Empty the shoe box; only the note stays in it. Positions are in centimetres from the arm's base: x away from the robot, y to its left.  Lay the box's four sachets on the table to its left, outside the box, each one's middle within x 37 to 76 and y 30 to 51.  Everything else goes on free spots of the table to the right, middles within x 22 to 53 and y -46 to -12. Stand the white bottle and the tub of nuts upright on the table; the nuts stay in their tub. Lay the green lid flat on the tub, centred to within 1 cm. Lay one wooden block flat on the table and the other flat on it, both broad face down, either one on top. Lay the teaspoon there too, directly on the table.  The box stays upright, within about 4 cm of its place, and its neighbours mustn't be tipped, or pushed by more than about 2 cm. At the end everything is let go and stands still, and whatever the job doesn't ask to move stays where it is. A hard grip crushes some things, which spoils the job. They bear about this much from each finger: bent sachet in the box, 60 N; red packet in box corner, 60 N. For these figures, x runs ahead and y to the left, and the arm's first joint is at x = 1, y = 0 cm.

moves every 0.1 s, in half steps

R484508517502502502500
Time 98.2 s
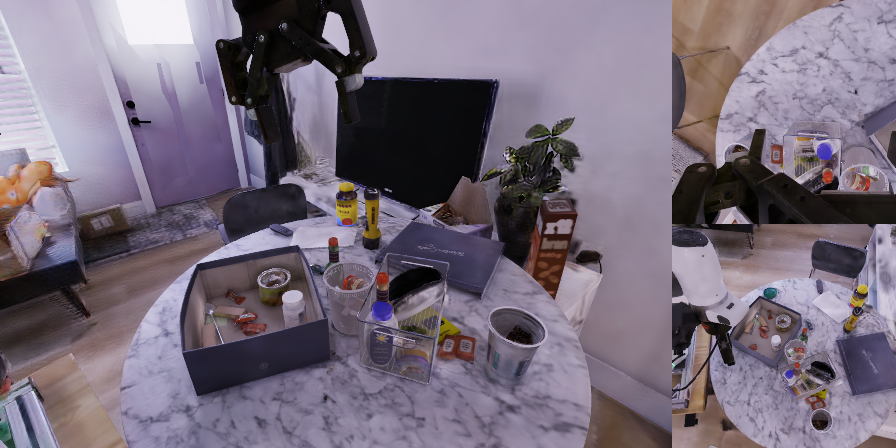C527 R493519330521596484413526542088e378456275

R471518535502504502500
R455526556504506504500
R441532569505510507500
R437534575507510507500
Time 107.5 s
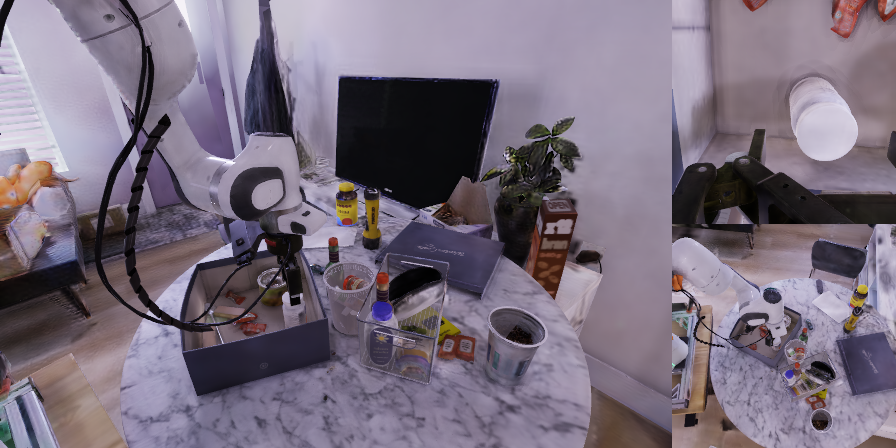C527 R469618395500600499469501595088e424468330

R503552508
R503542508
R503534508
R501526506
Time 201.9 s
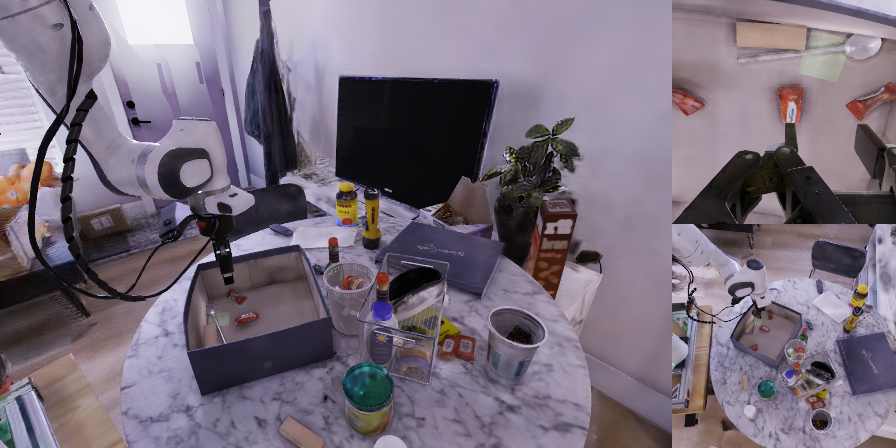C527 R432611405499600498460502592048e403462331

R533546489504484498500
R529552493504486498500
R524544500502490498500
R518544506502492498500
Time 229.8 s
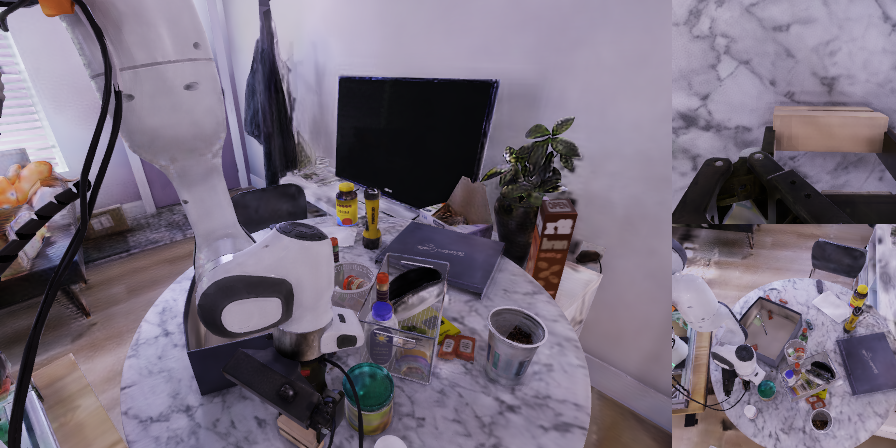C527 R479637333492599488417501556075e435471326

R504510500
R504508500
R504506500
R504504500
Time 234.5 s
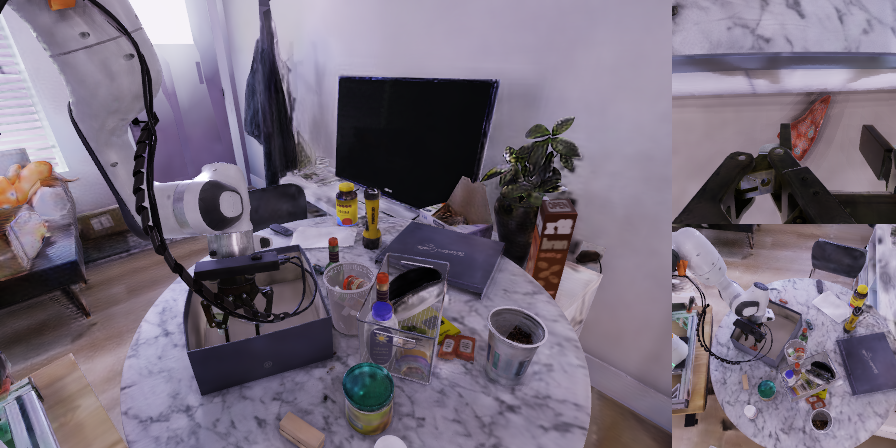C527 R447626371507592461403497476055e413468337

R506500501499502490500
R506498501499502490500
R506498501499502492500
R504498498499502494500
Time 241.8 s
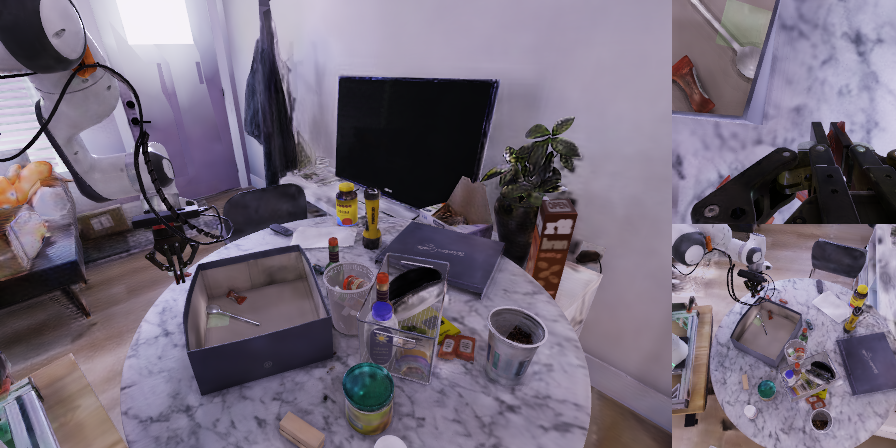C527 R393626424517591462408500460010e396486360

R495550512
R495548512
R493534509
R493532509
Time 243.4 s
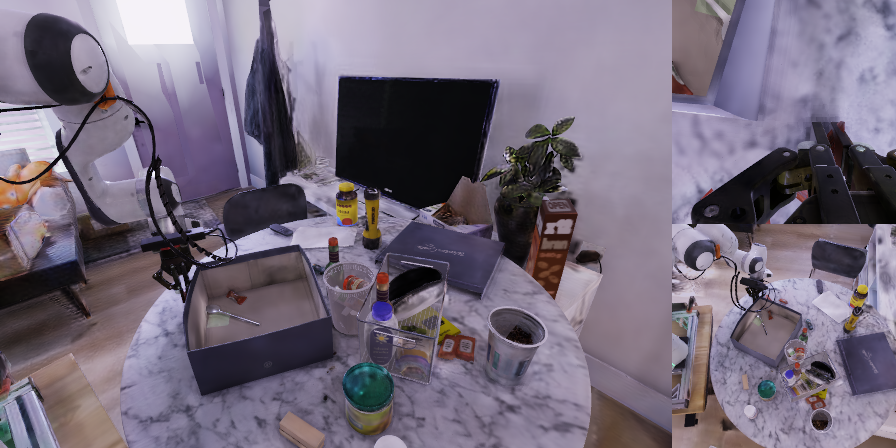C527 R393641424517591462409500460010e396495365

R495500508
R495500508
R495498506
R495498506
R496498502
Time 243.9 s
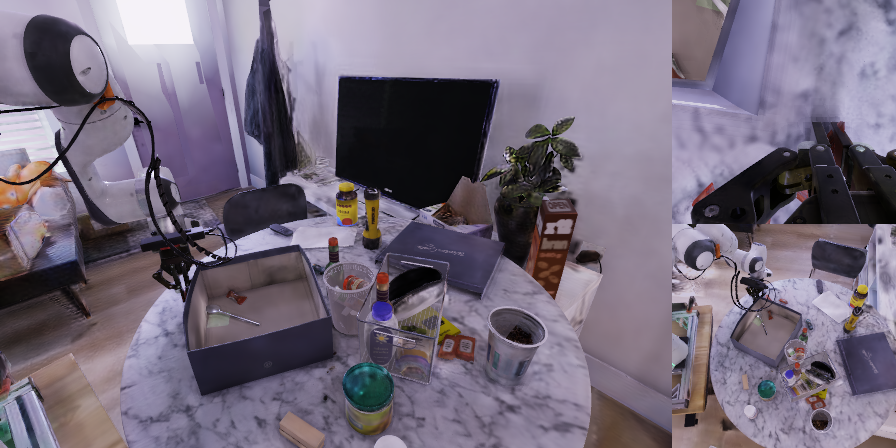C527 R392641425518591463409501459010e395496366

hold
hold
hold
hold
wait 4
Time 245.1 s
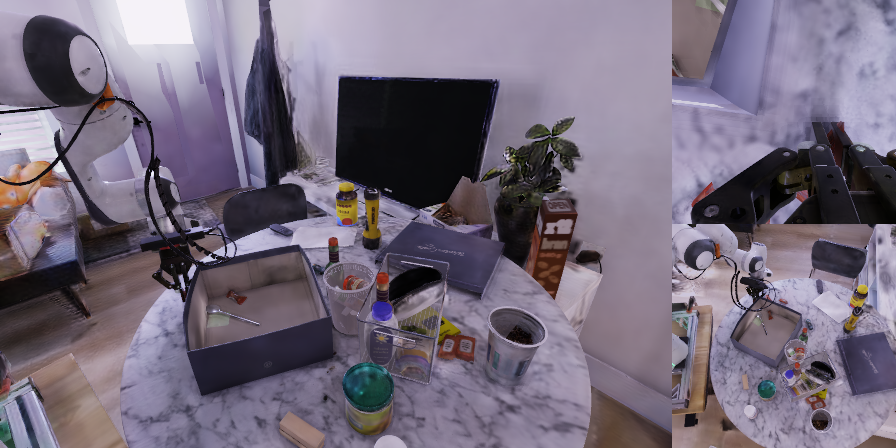C527 R392641425518591462409501459014e395496366

R498498500500498502519
R500496500500498502511
R500474500
R500450500
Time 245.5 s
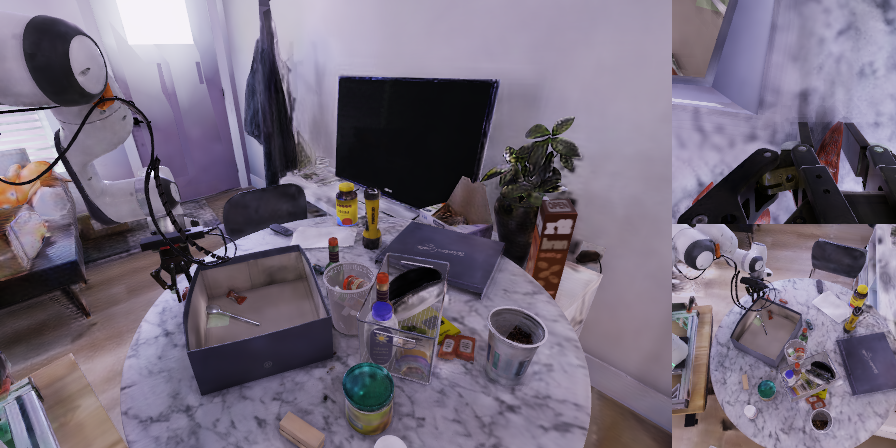C527 R392640426518591462409501460029e395494365

R498404500511496507530
R498364500523492512530
R503348492534488519527
R508346481544486524518
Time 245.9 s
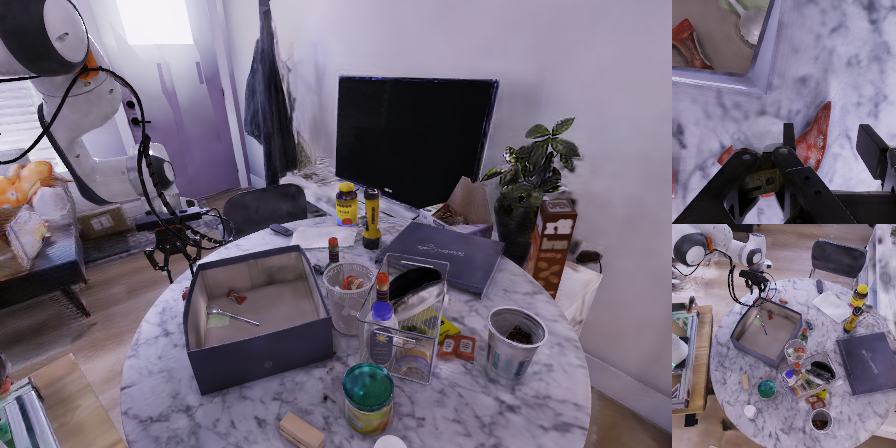C527 R391625430513595472409500458055e396484358

R525364468548484524509
R538380457548482524500
R561412451548482524500
R577436449548484524500
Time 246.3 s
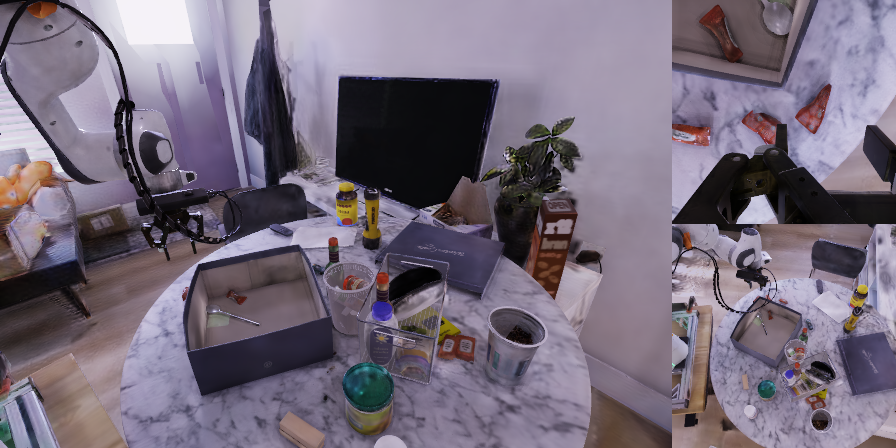C527 R397608429501600496412499452060e401468341

R589470450544484522500
R595494452542484520500
R590514458539486518500
R587528466535486513500
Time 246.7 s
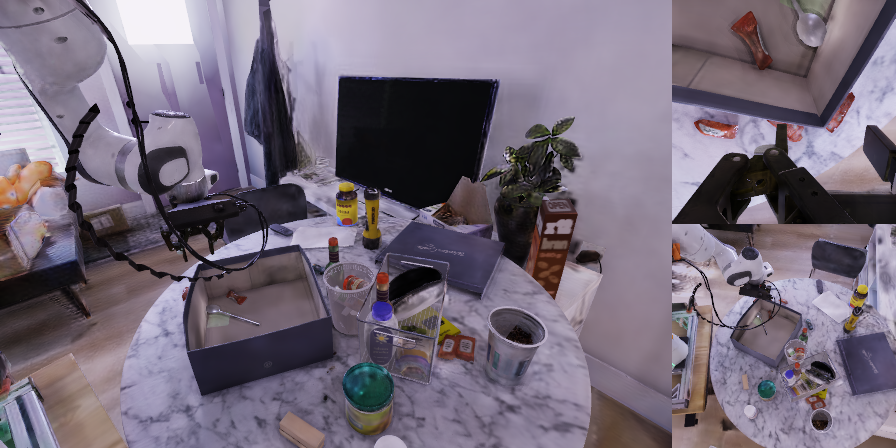C527 R410607424487598515415497447060e408464333

R585540472524490506500
R580550477516492501500
R553540489510494499500
R543544496506496497500
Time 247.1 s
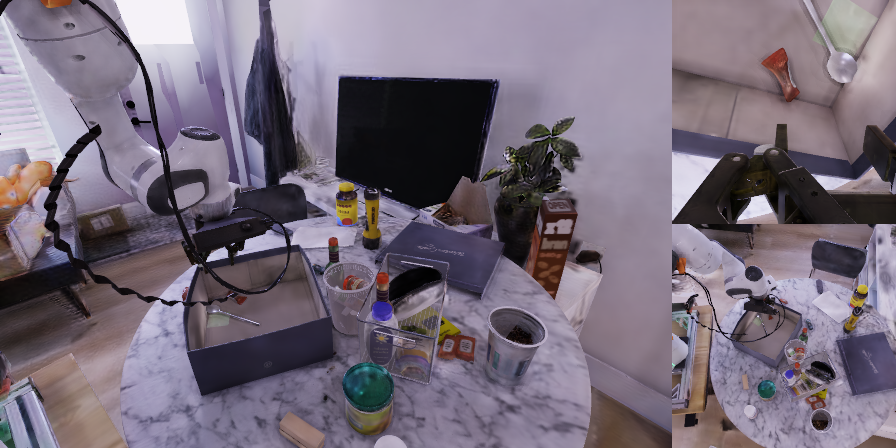C527 R422613420484597520416497445060e416466333

R536542501506496497500
R538540505506496497500
R536532505506496497500
R533532507506496497500
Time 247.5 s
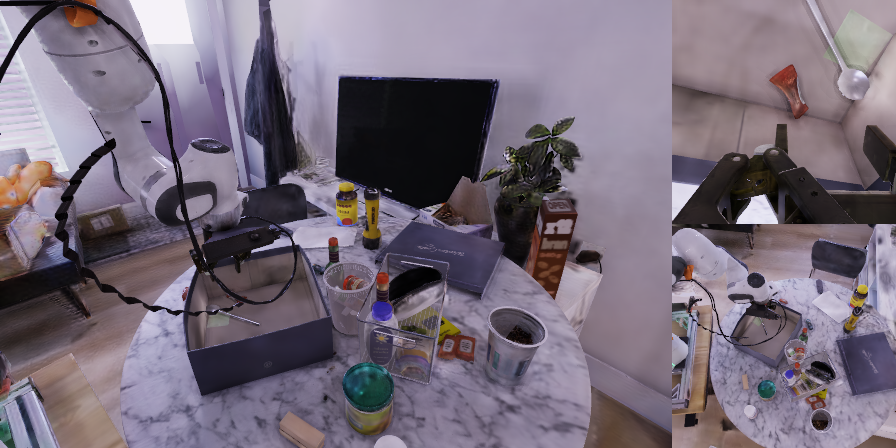C527 R425618419483596521416497445060e420469335

R527532509505496494500
R523530508505496494500
R521528508505496494500
R519526510505494494500
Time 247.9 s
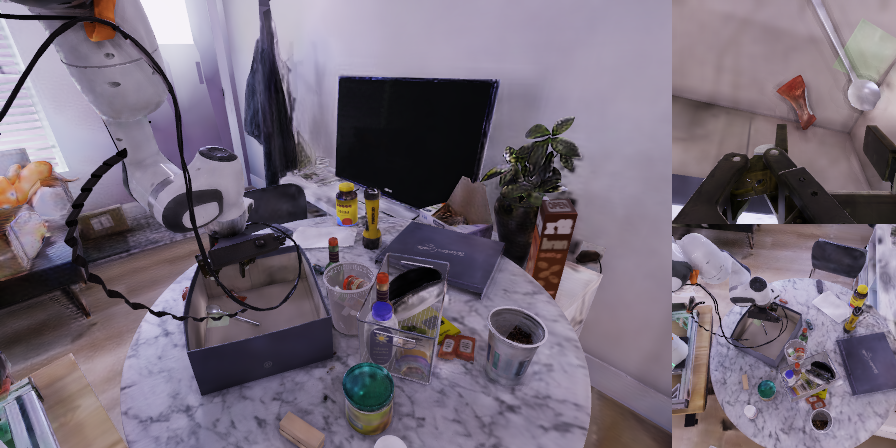C527 R427622419483596521416497446060e423471337

R519526510505494494500
R521524508505494494500
R521524508505496494500
R519518508505496492500
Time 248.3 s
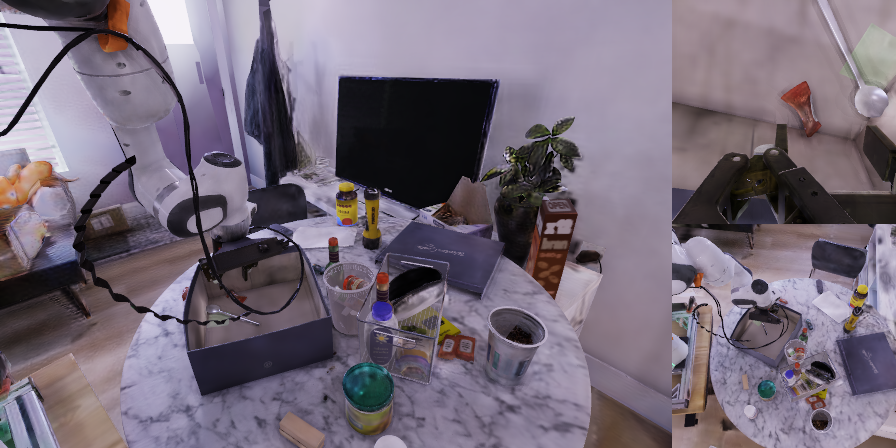C527 R428624420482596521416496445060e425473338

R516514505505496492500
R514508505505494492500
R512506505505494492500
R512504505505494492500
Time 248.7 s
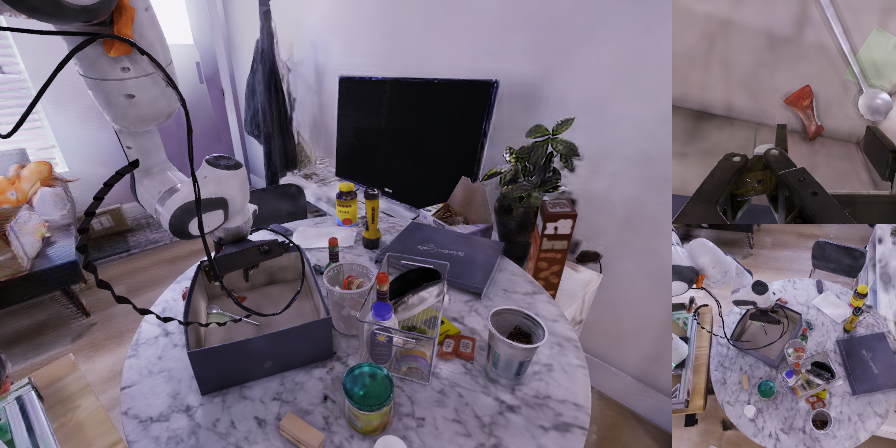C527 R429625420483596521416497445060e425474339

R512504505505496494500
R508504503503496494500
R506504501
hold
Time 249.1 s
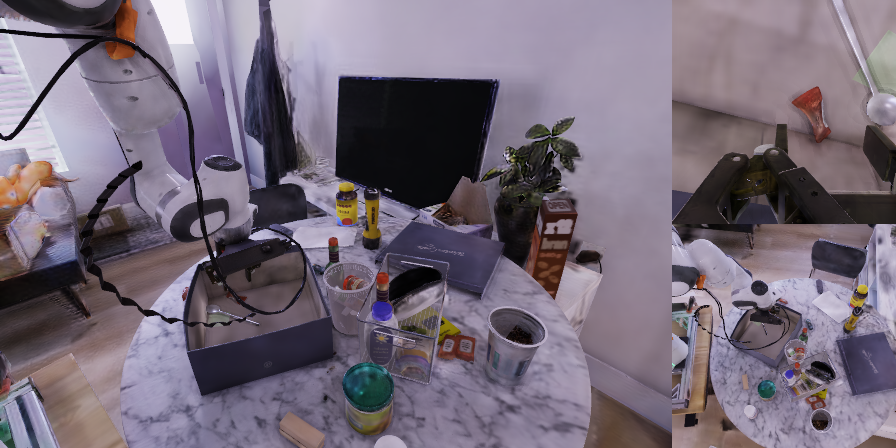C527 R430626421485596522417500444060e426475339

hold
hold
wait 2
R500522504
R499540510
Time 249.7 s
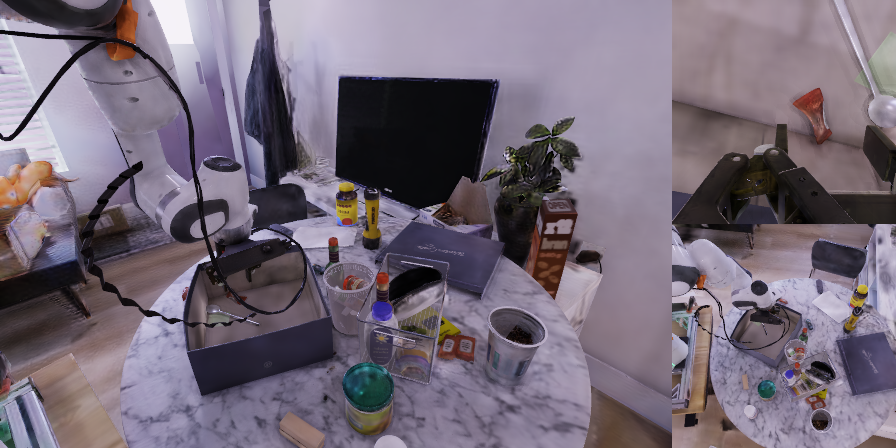C527 R430627421485596522418500443060e426475340

R499548512
R497554516
R496550518
R496542518
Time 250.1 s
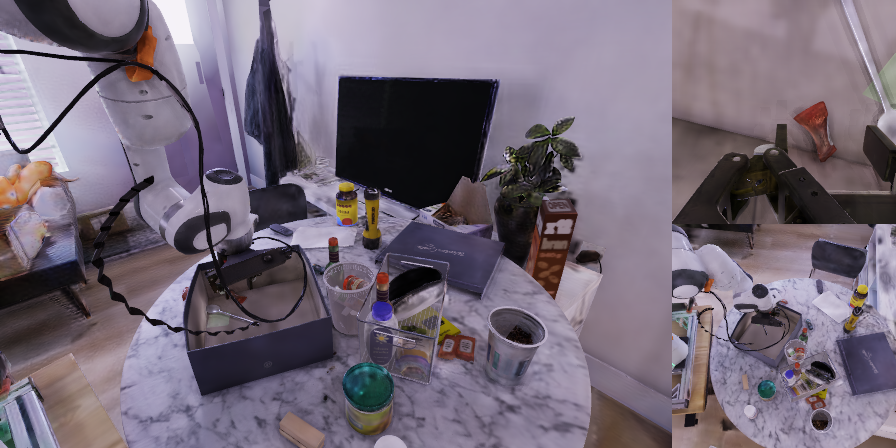C527 R430634421485596522418500443060e428480344

R496534518
R497528516
R499520514
R497520512
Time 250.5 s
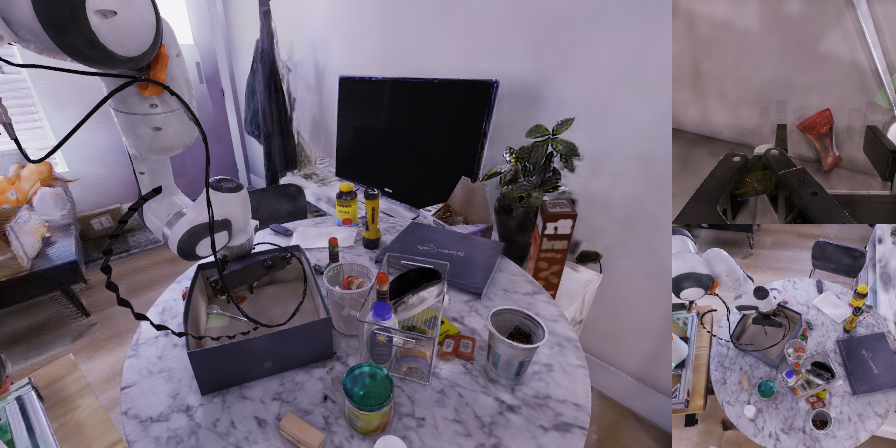C527 R429638423485596522418500443060e429484347

R497518510
R497516510
R497514508
R499510508
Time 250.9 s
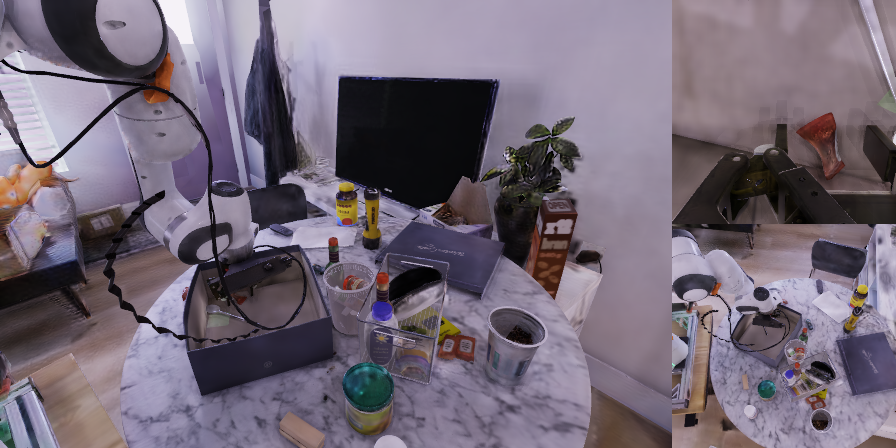C527 R429640423485596522418500443060e429485348

R499506508
R499504506
R499502506
R499502506
R499502506
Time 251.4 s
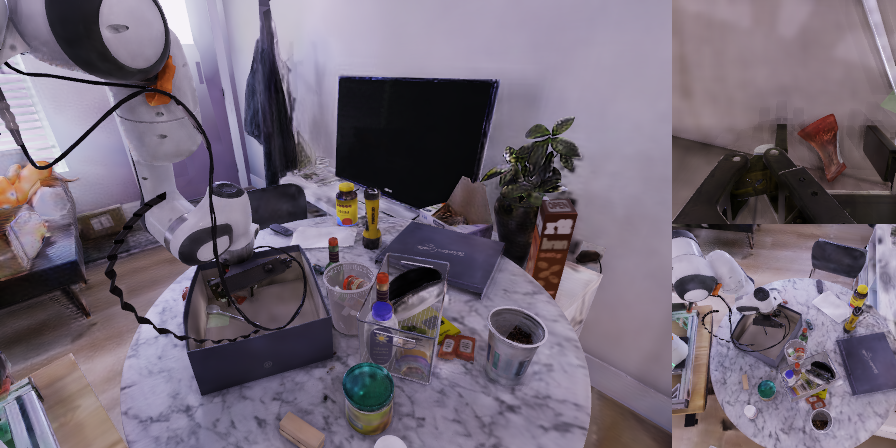C527 R429640423485596522418500443060e430486349

R500502504
R500502504500502502460
R500502502500502502460
R500500502500502502460
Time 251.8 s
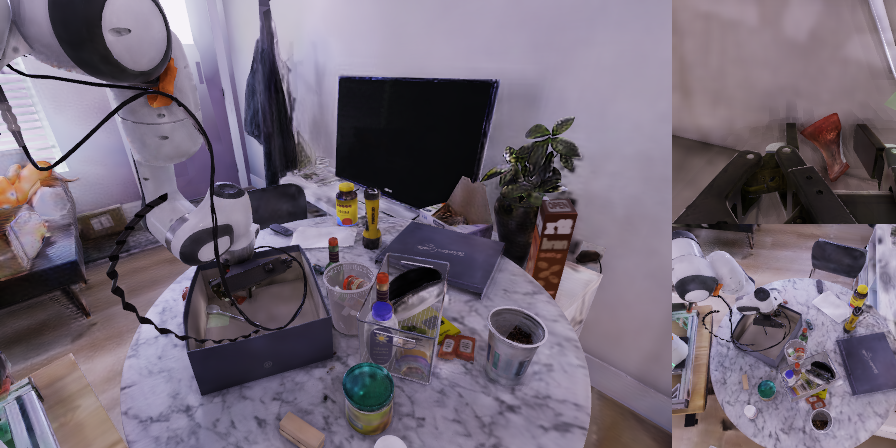C527 R429641424485596522418500443042e430486349

R498500500500502502460
R500498500500502502462
R500500498500502500472
R500500498500502500475
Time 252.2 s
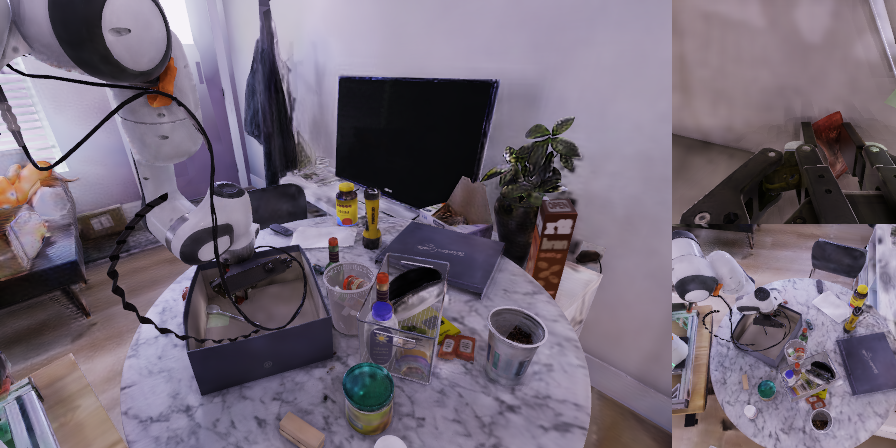C527 R429640424485596522418500443025e430486349

R500500498500502500475
R503476492500500500475
R503452486
R508406475500506500490
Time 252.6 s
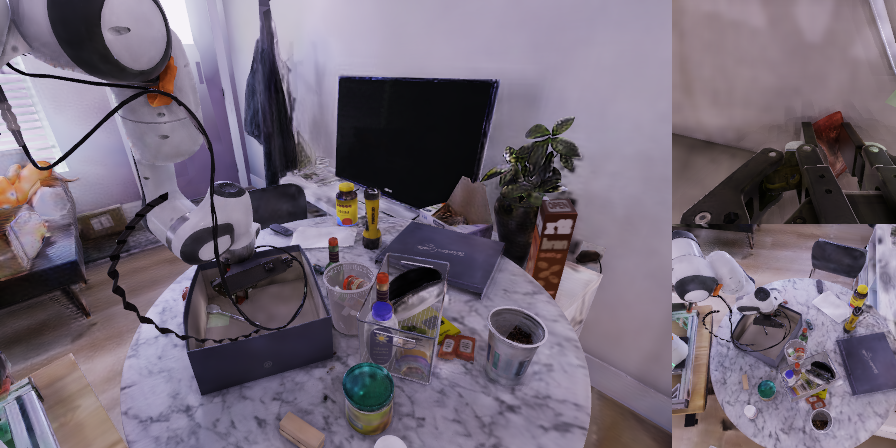C527 R429639424485596523417501444024e429485347

R509362463500512500490
R507328448498518502490
R499358448496514502490
R498356440494518499490
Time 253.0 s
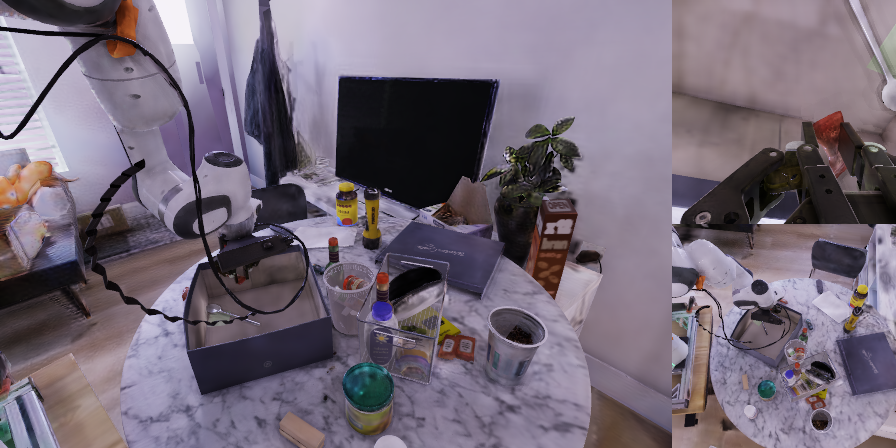C527 R433621423487596526413501451024e425473337

R481358466494526499490
R466350495496532502490
R451382528496532502490
R441422547496530502490
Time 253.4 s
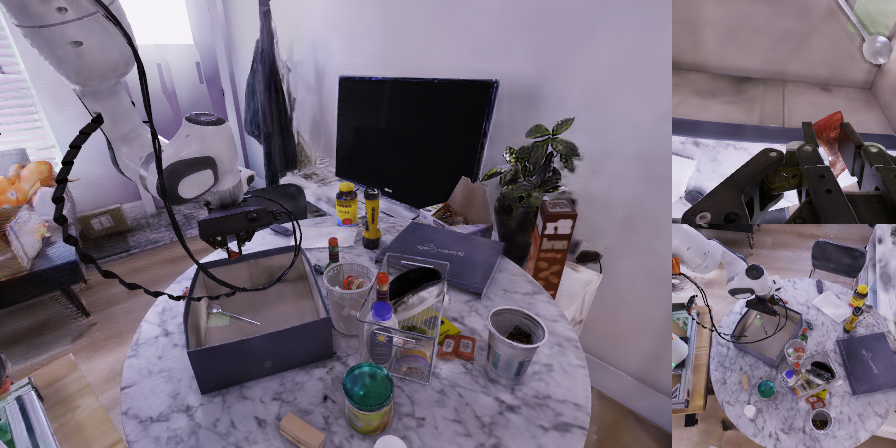C527 R430604426491596527407501465024e414464329

R443468557496526502490
R450502566496526502490
R459524573496526502490
R464536581498526502490
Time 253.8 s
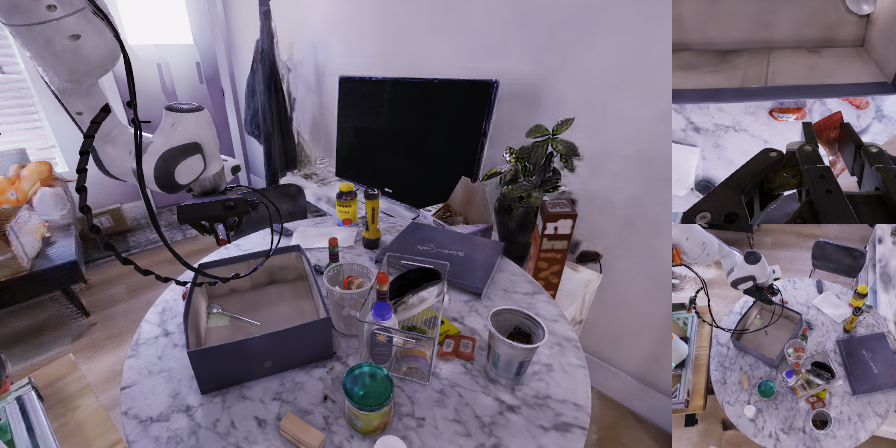C527 R422602435494596527403501478024e410465333

R466544587498524502490
R468548589500524502490
R468552591500524500490
R470552592500524500490
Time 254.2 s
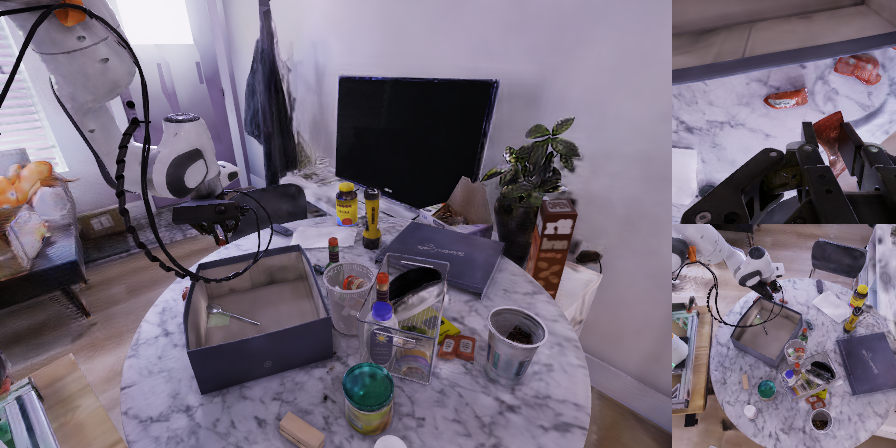C527 R417609446497596527400500490024e408471344

R470556590500524498490
R470556590500524498490
R472560588500522498490
R474562588500522498490
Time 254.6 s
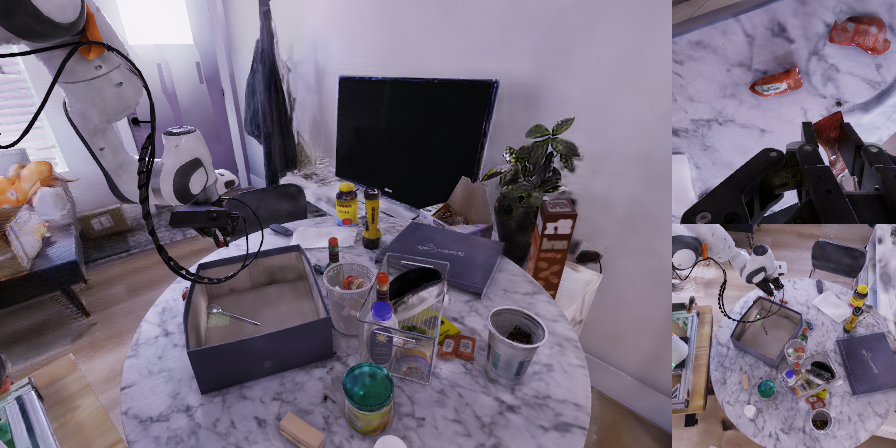C527 R412617457500596527400500502024e403480354

R476566586500520498490
R478568582500520498490
R483570575500518500490
R486566567500514500490
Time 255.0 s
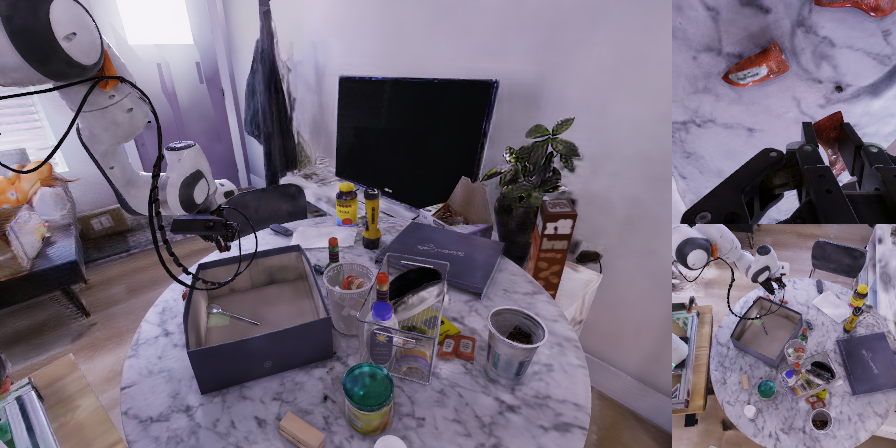C527 R409627467503596527401500512024e399491363

R491556555498512500490
R496546544498508500490
R497538534498506500490
R498532524
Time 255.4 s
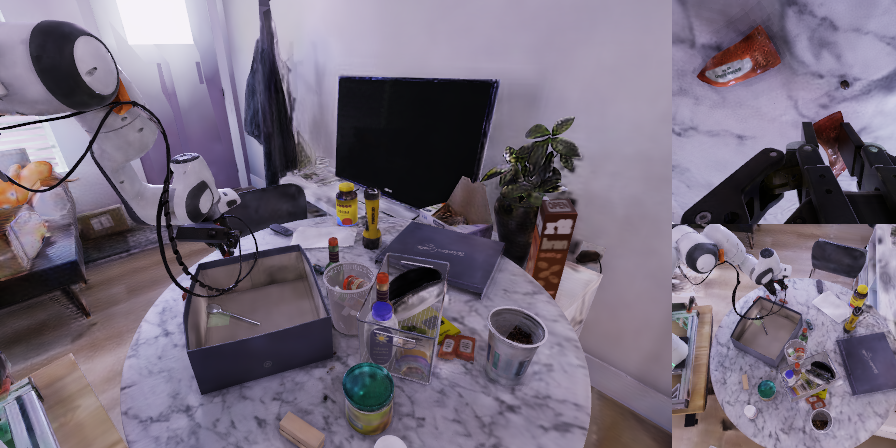C527 R408635472504596528401500516023e398499367

R498524520
R497520516498504500490
R497516514
R495514512
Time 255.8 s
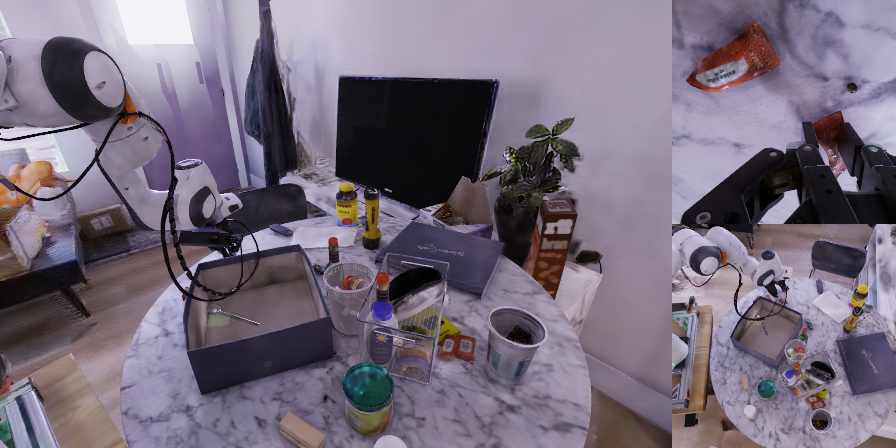C527 R409639474504596528401500517023e398503369

R495508510
R495506510
R495504508
R497502508
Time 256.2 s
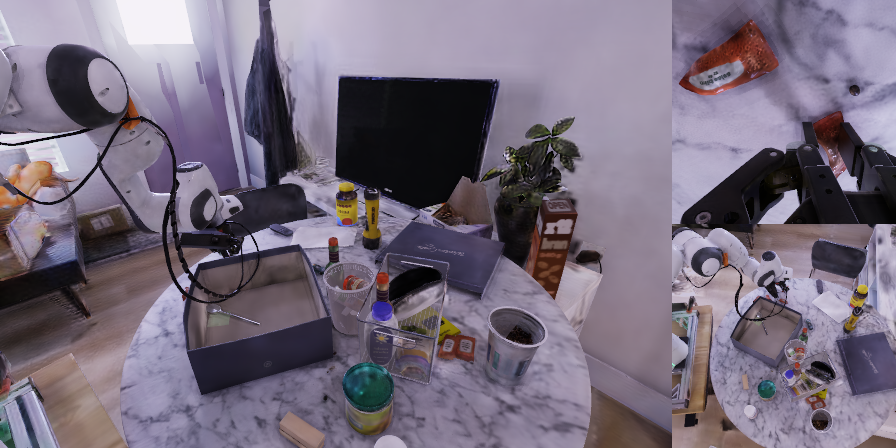C527 R408641475504596528401500517023e398505370

R497502506
R495500506
R496500504
R496500502
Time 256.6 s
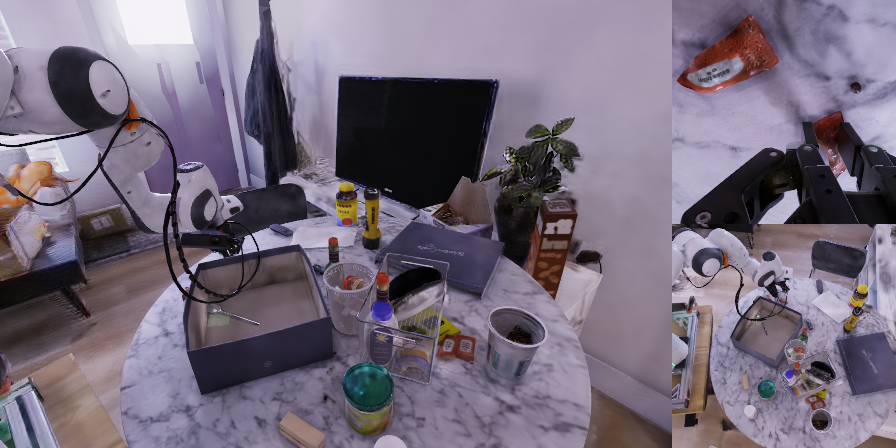C527 R409641475504596528401500517023e398506370

R496500502
R496500502
R496500500
R496500500
R496500498
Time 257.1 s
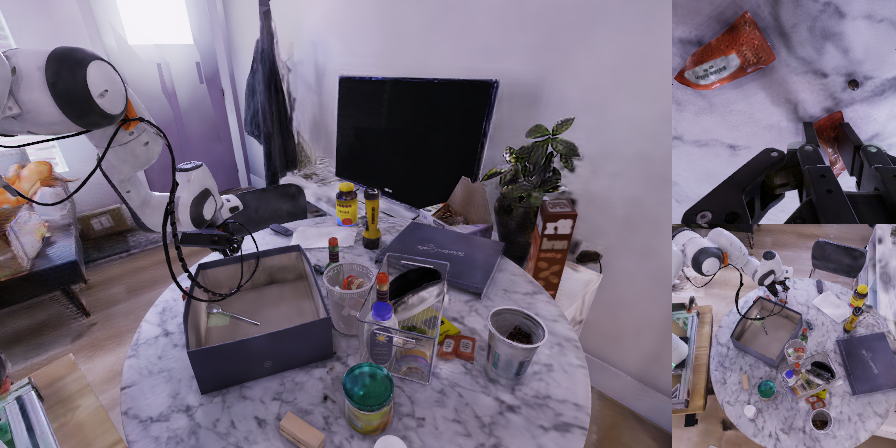C527 R408641476505596527402500518022e397506370

hold
hold
hold
hold
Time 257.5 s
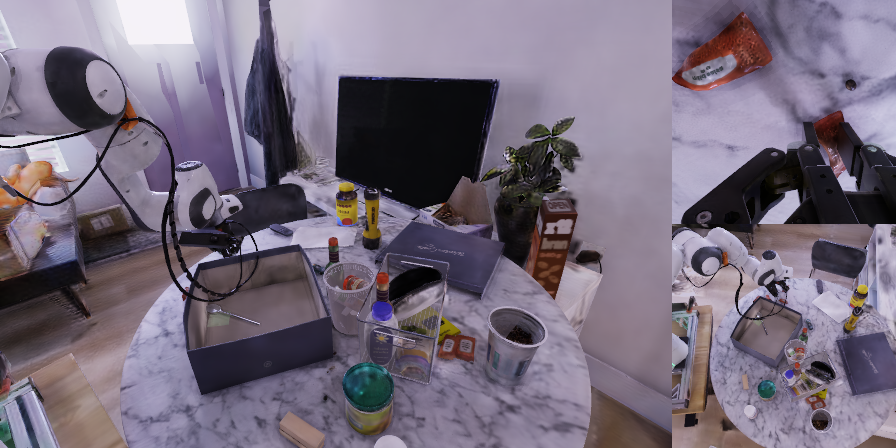C527 R408641476505596527402500518022e396506370

R500500498498500500520
R500500498498500500520
R500498498498500500520
R502494502500500498513
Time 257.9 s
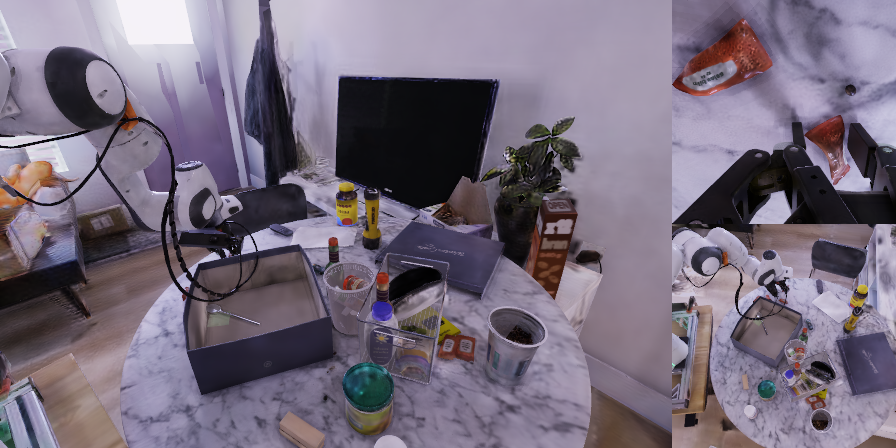C527 R408641475505597526402500518040e396506370

R500472498
R499450490
R501408468500516500493
R505370442496532502493
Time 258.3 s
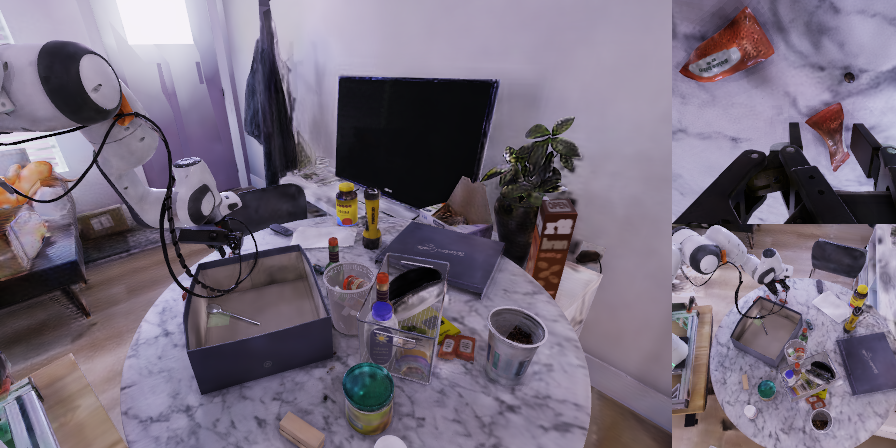C527 R409637475506596526402501521040e395503369

R511362421492546503493
R513368407491554505500
R515390399491556505500
R518414395491558507500
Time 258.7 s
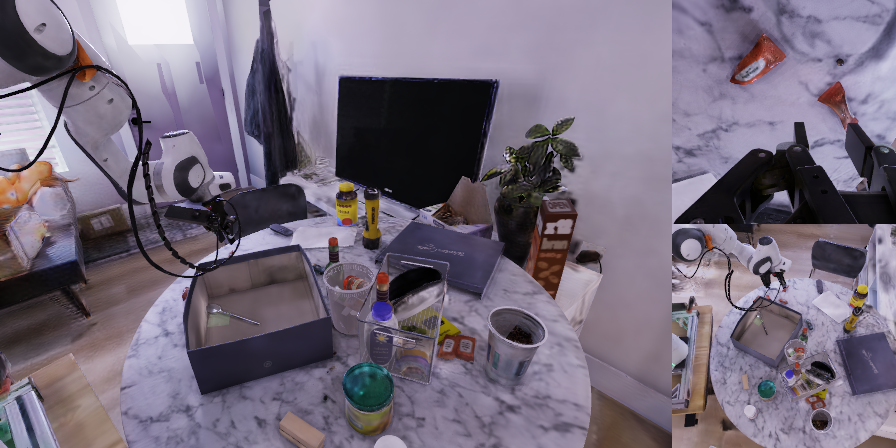C527 R411620467511597521410501544035e390489361

R520432395491558507500
R521442400491558507500
R521446404493556507500
R521450405493556507500
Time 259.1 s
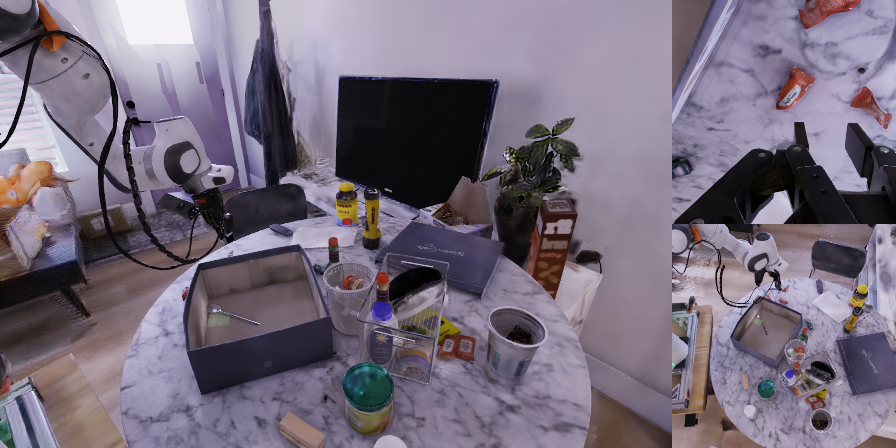C527 R416612456514598513426501567035e387480355

R519454405495558508500
R519458405495558510500
R519462405495558510500
R519466405497556510500
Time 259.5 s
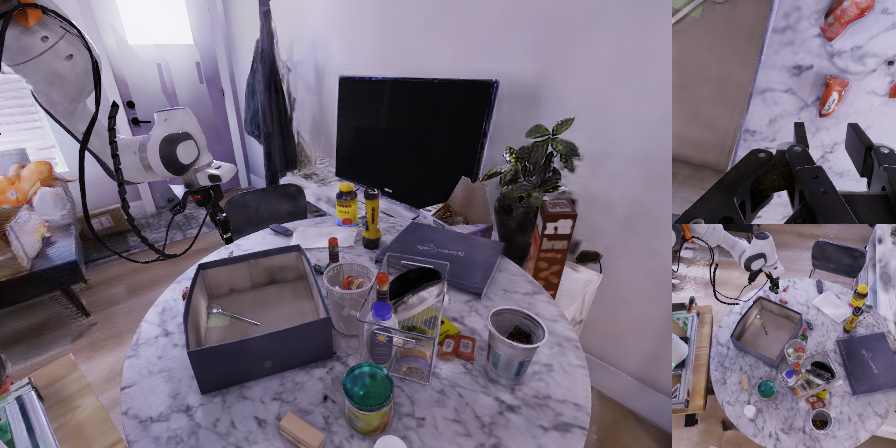C527 R420608446514599507447502585035e387475349

R519470405497556510500
R517474405497558512500
R517480405499558512500
R517484405499558512500
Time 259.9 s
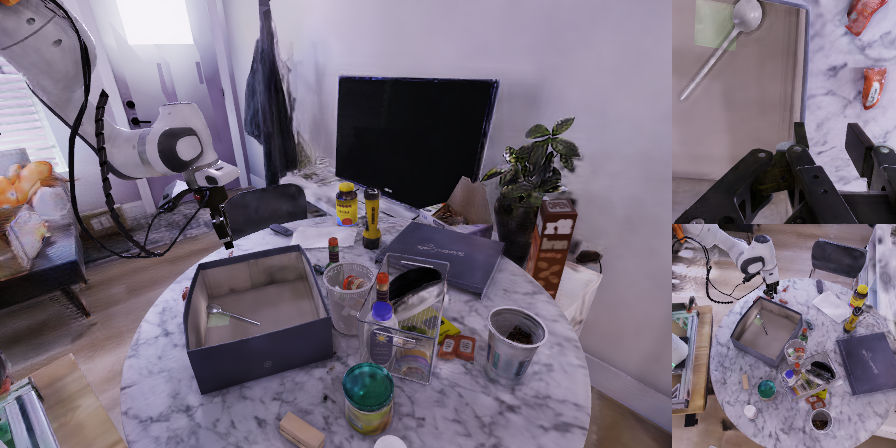C527 R425606435511599502473501596035e388470344

R515492403499556512500
R513496403499556512500
R511506403501556510500
R511512403501556510500
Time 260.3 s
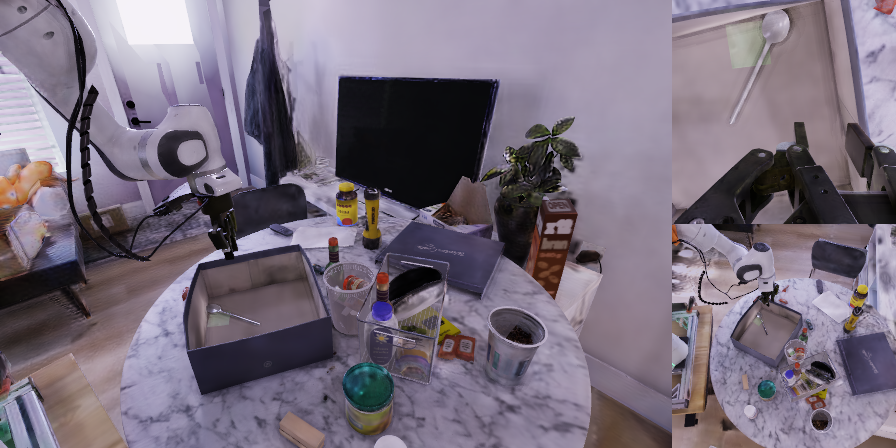C527 R430607423507600498501502600035e390467340

R507528406503556510500
R504540412505554509500
R500532436507540507500
R497538449508534505500
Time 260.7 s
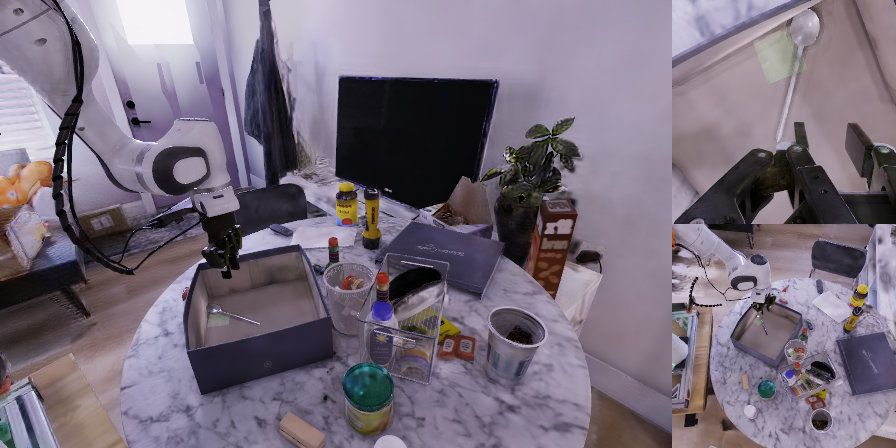C527 R431613412502600496524503597035e391466339

R493540463508530505500
R493544469506528503500
R494538477504522500500
R495536484504514498500
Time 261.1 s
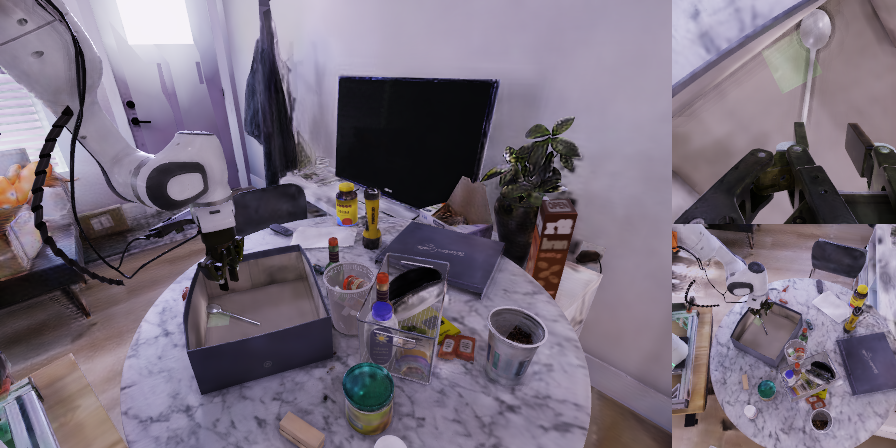C527 R430618407499600498535502593035e392467341

R495534489504510498500
R495532493504508498500
R495528493502506500500
R497526494
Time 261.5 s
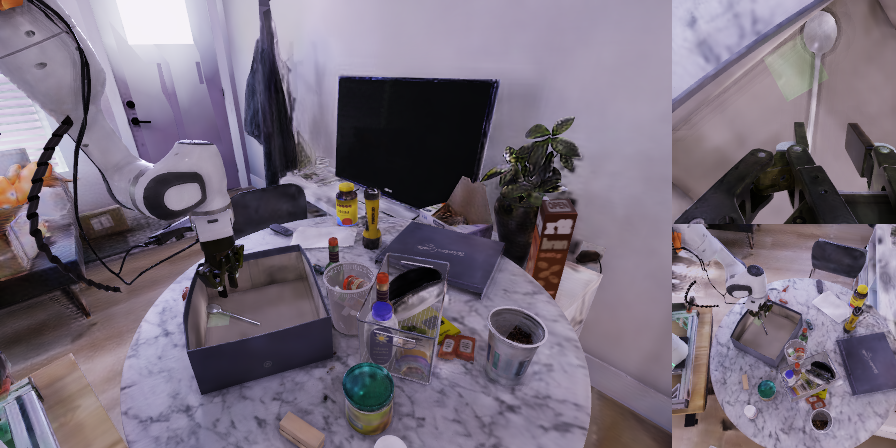C527 R429622406499600498539502592035e391469343

R496524496
R498524498
R500522498504502498500
R500516500
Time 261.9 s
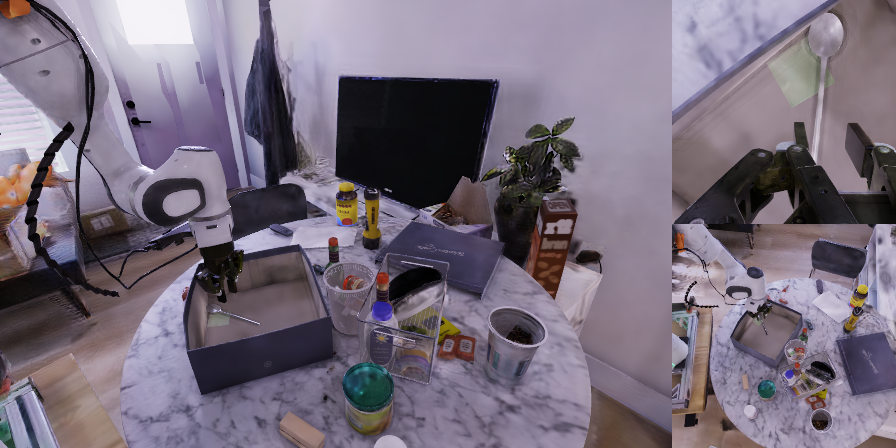C527 R428625406499600498540503591035e392470345

R502510500
R502506500
R502504502
R502504502
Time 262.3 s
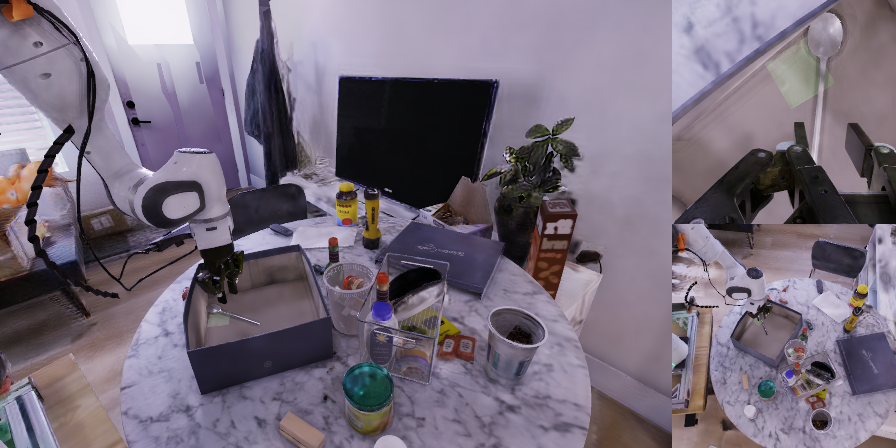C527 R428625406499600498541502591035e392471345

hold
R502502496
R500500496
R498500496
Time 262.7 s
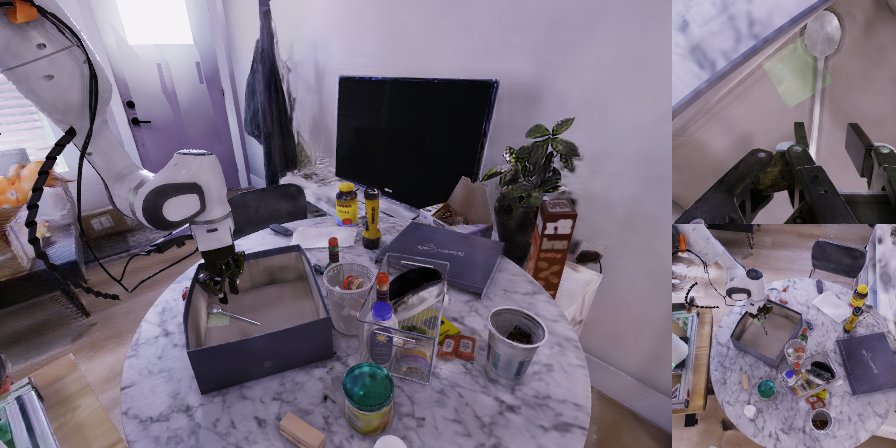C527 R429626406499600499541501591035e392471345

R498498496
hold
hold
hold
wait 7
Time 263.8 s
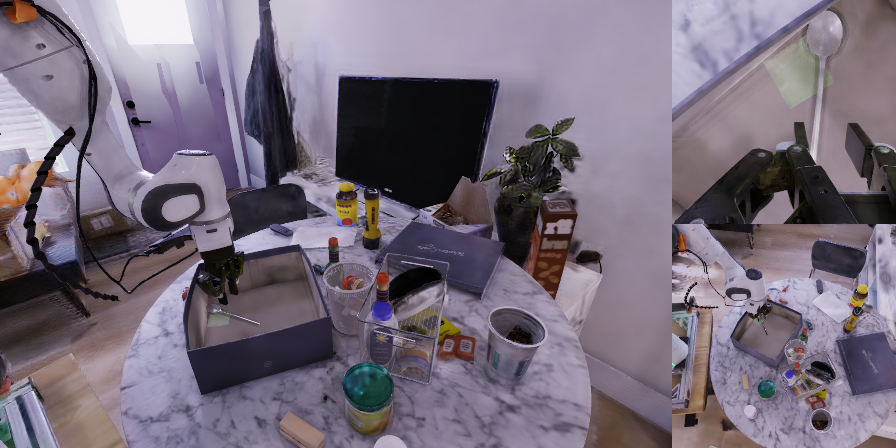C527 R429626406500600499540501592035e392471345

hold
hold
hold
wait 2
R502526504
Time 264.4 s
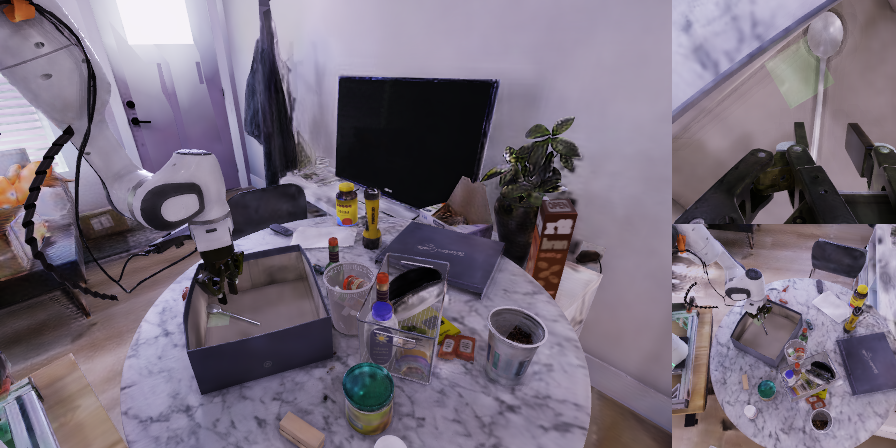C527 R428626406499600499540501592035e393471345

R501546506500502500500
R501554508
R503564508
R505564511
